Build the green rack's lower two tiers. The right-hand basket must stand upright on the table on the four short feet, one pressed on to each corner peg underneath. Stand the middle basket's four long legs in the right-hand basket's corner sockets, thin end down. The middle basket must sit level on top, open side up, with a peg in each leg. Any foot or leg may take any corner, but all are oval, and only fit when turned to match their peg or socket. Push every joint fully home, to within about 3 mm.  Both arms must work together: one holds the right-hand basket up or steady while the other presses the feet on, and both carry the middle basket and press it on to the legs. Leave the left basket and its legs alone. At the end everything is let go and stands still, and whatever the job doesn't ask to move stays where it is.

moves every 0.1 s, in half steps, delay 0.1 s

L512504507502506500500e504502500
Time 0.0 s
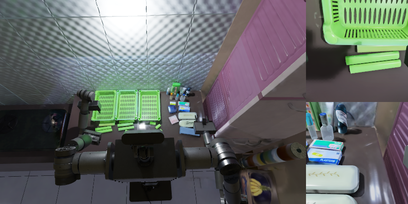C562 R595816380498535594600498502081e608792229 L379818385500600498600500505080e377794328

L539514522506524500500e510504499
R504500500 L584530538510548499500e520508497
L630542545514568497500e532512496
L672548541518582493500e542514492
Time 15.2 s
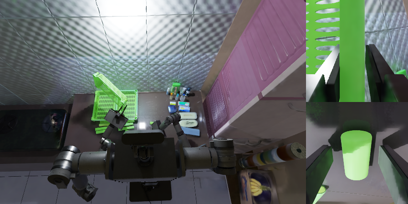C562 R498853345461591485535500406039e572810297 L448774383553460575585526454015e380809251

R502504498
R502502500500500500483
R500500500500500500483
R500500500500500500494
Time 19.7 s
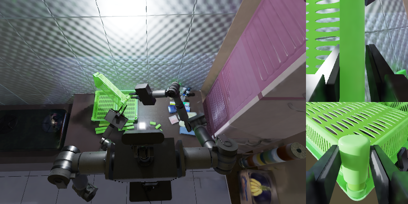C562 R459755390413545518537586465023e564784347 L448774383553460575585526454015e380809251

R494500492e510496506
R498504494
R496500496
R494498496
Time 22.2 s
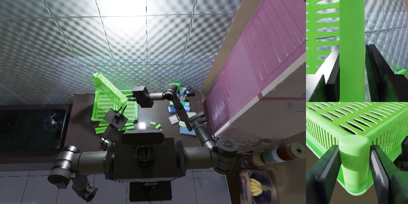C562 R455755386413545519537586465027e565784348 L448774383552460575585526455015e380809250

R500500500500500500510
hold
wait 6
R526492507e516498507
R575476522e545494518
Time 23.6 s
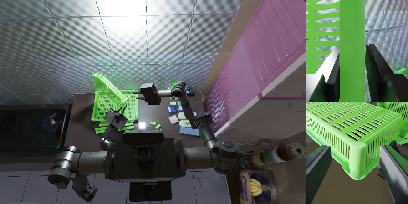C562 R468751389413545519536586464040e573783351 L448775384552460575585526454015e380809250

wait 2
R507526510496502494500e500506494
R534598538485510479500e501518482
R569684554468518460500e504534464
R606754533451518445500e503546448
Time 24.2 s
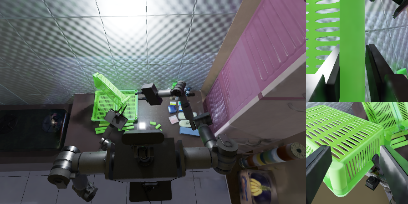C562 R473765394419556519545578457040e573785348 L448775384552460575585526454015e380809250

R637788491439516439500e503552438
R649778435433510441500e505552432
R646734393435504447500e505546436
R620670388444502459500e505534448
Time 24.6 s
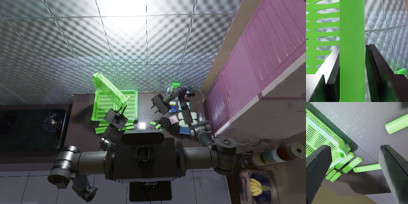C562 R503822388454589492564527428040e574794337 L448775384552460575585526454015e380809250

R572596422465500476500e504520468
R526536465484500491500e501508488
R502508494
hold
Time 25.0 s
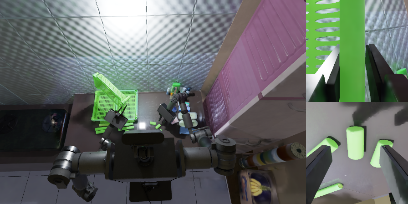C562 R516841375468591472566500425040e574799330 L448775384552460575585526454015e380809250

hold
hold
R494508496500500500493
R488518491500498500493
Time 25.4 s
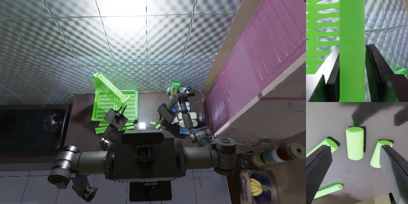C562 R516841375469591472566500425038e574799330 L448775384552460575585526454015e380809250

R487522489
R487524487
R487522487
R491514490
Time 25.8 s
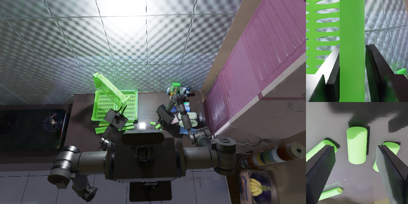C562 R514845373469591472566500425034e573800328 L448775384552460575585526454015e380809250

R494518494
R496526494
R498518494
R500516498
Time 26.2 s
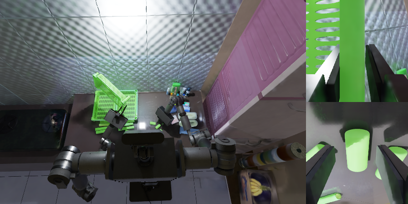C562 R512849372469591472566500425034e573801327 L448775384552460575585526454015e380809250

R504520500
R502518498
R502514498
R502510500
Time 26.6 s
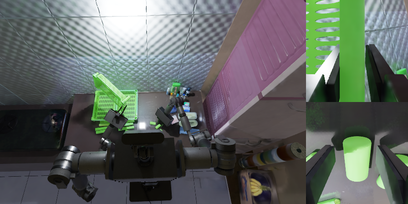C562 R512852372468591472566500425034e573801326 L448775384552460575585526454015e380809250

R500506500
R500502498500500500487
R500500500500500500487
R500500500500500500495
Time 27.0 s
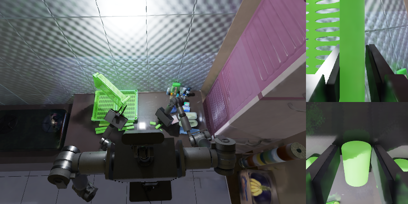C562 R512853372468591472566500425025e573801326 L448775384552460575585526454015e380809250

hold
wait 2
R500488500
R500476500
R500452502
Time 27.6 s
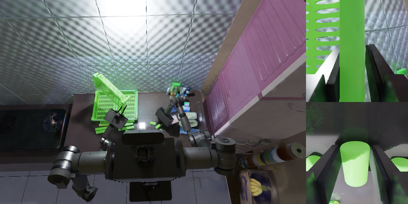C562 R512853371469591472567499425023e573801326 L448775384552460575585526454015e380809250

R500430500
R498414504
R498408506
R498446506
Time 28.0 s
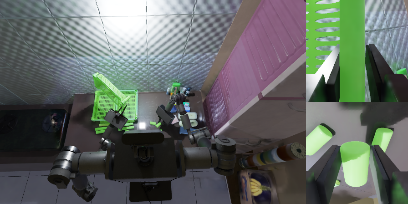C562 R513838371469591471566498425023e572799329 L448775384552460575585526454015e380809250

R496486506
hold
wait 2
L498506500509498510490e492500506
L494528498528498539490e457498524
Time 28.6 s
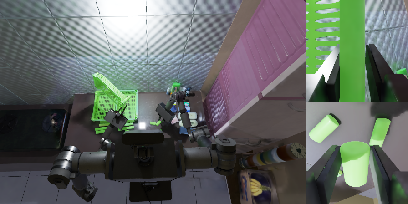C562 R513833372469591472567500425023e571798331 L448774383553460575585528455015e378809251

L486560497550498573490e414490546
L468590496567500595490e383478564
L442610497577506606490e366462573
L412620502577514606490e366448577
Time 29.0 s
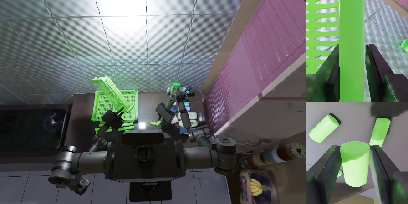C562 R513833372469591472567500425023e571798331 L444788381574467559552583480015e362806260

L387616508565516595490e382442570
L387592512548516577490e407444553
L419554510528510545490e442462535
L464518508509502516490e475482513
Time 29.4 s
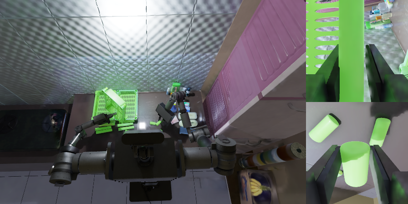C562 R513833372469591472566500425023e571798331 L424810381591499541492598521015e340796273

L490504503
hold
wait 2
R475474517510500508500e496496506
R409402560536500532500e485486517
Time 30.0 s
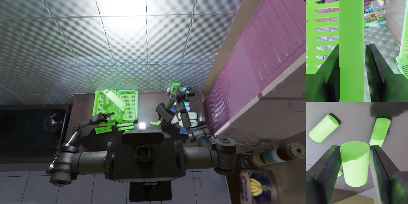C562 R512832372468591473566501425023e570797332 L421811382591502541488597523015e337794274

R341300586563500559500e474474531
R313210563574496578500e466464540
R393312523544494546500e479476525
R415310486538492546500e481476523
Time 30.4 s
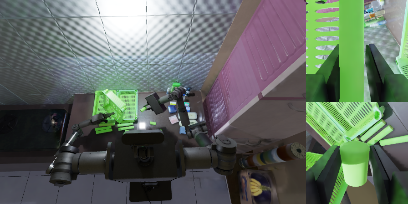C562 R481791386432573507554556438023e566792337 L421811382591502541488597523015e337794274

R400246455547488562500e477472525
R435304445536486546500e479476521
R479428475513494517500e492490510
R498488496
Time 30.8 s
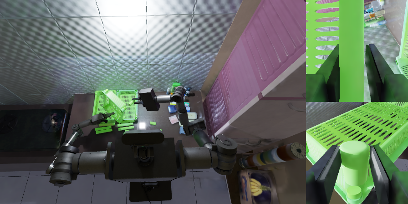C562 R466751378411543516534585459023e562788341 L421811382591502541488597523015e337794274

hold
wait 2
R492500492e494500498
R477500479e484500493
R475500477e482500493
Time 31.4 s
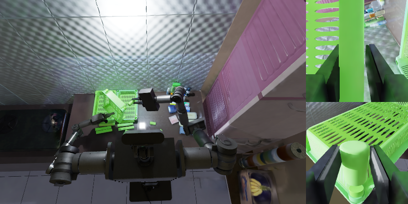C562 R465751377411543516534585459023e561788341 L421811382591502541488597523015e337794274

R487500485e490500496
R498500496
hold
hold
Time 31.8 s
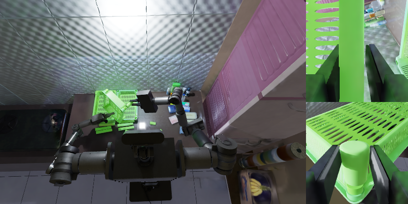C562 R462751374411543516534585459023e560788340 L421811382591502541488597523015e337794274

hold
R496498494500500500477
R492496492502500500477
R494496494502498500479e517496515
R496498496500498500479e525494519
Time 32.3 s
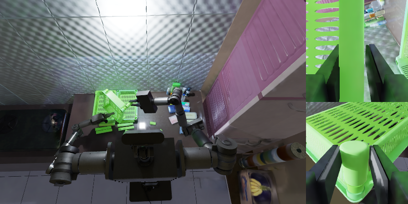C562 R461751373411543516534585460023e559788340 L421811382591502541488597523015e337794274

R500502498500500500479
R496500496
R494500494
R496498494e517492517
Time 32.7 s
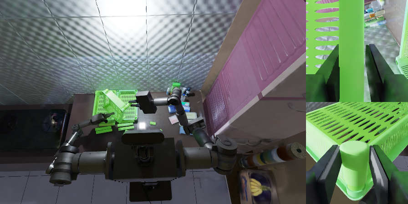C562 R461750372411543515534585460023e562787342 L421811382591502541488597523015e337794274

R496498494e521492521
R498502498
R496500498
R496500496
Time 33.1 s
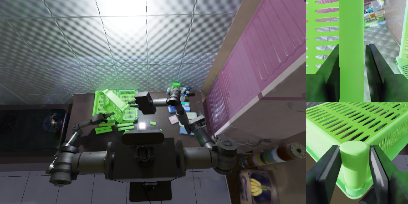C562 R460750371411543515534585459023e564787344 L421811382591502541488597523015e337794274

R496500494
R496500496e511494513
R496498496e513492515
R498500498
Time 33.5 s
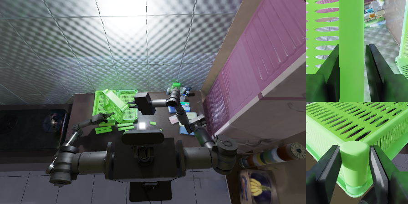C562 R459750370411542515533585459023e564786345 L421811382591502541488597523015e337794274

R496500496
R496500496
R498500496
R498498496
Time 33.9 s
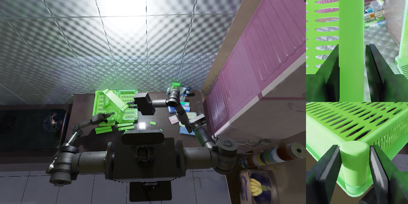C562 R458750369411543515534585459023e565786346 L421811382591502541488597523015e337794274

R496498496e507494510
R494500496e507494510
R498502498
hold
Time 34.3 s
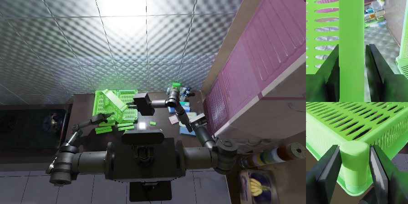C562 R457750369411542516533585459023e566785346 L421811382591502540488597523015e337794274

hold
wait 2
R500500500500500500519
R500500500500500500519
R500500500500500500510
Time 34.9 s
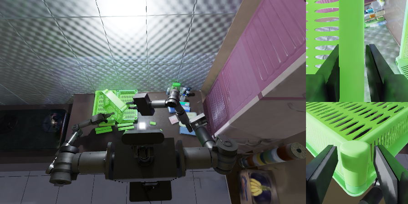C562 R457750369411542516533585459035e566785347 L421811382591502540488597523015e337794274

hold
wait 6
R526494509e516498507
R577480524e547494518
R589478526e553494521
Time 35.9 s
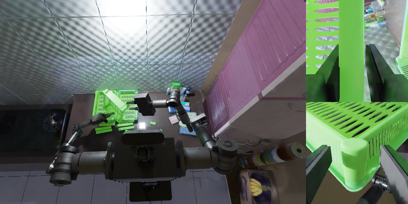C562 R461749369411542514534585459040e567785347 L421811382591502540488597523015e337794274

R547488518e530496509
R512498509
hold
hold
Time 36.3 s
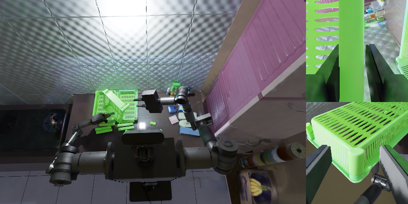C562 R470746372411542516533585459040e574785349 L421811382591502540488597523015e337794274

hold
R507524514496504494500e500506494
R532594548485514479500e503526472
R565682571470522462500e505550444
R601758555454524450500e508566420
R634800505441520439500e511570404
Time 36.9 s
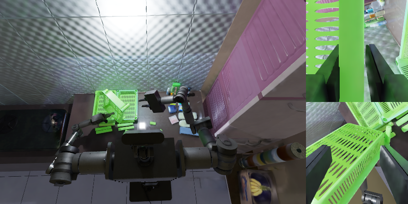C562 R480774383424562518544570444040e574791342 L421811382591502540488597523015e337794274

R651800443433514439500e509564398
R647758395433508445500e509554402
R622690382442504457500e508540420
R575610412461500476500e505522448
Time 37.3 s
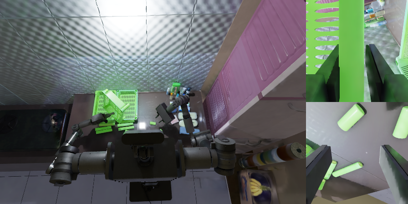C562 R511831371459590487557514419040e576803324 L421811382591502540488597523015e337794274

R526540461484500493500e501508478
R504508490
hold
hold
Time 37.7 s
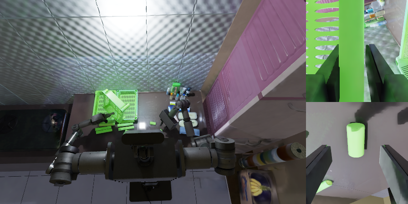C562 R518841362466591475558499419040e576805317 L421811382591502540488597523015e337794274

hold
R494510496500500500494
R486518491500500500494
R485522489
R487522489
R487522487
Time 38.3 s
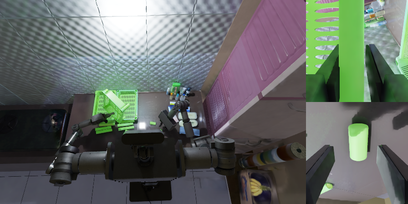C562 R516844361466591476557500418036e576806316 L421811382591502540488597523015e337794274

R489518489
R492520492
R496524496
R500520496
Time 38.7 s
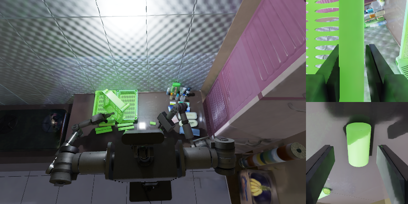C562 R514848360465591476558500418035e575807313 L421811382591502540488597523015e337794274

R500518496
R500520498
R500516498
R500514498
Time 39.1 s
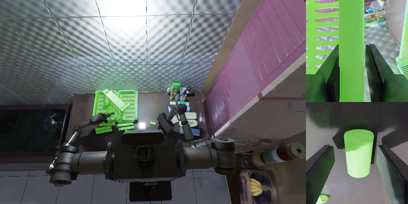C562 R513852360465591476558500418035e576807312 L421811382591502540488597523015e337794274

R500508500
R500504498
R500502500500498498486
R500502500500498498486
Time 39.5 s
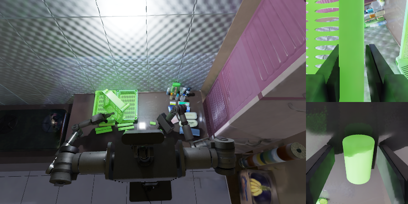C562 R513853360465591476558500418031e576807312 L421811382591502540488597523015e337794274

R500500500500500500494
hold
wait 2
R500488500
R500476500
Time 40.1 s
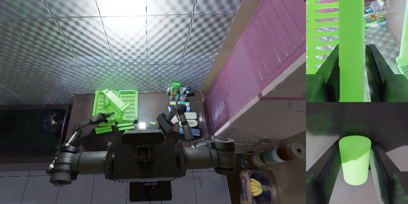C562 R513853359466591476558500419024e576807312 L421811382591502540488597523015e337794274

R500450502
R500430502
R498416506
R496408504
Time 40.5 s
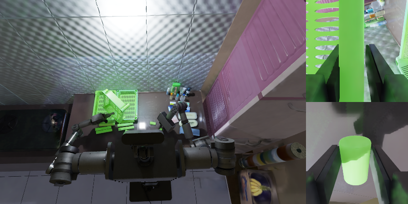C562 R515843358467591474558498419024e574806315 L421811382591502540488597523015e337794274

R496444506
R496484506
hold
hold
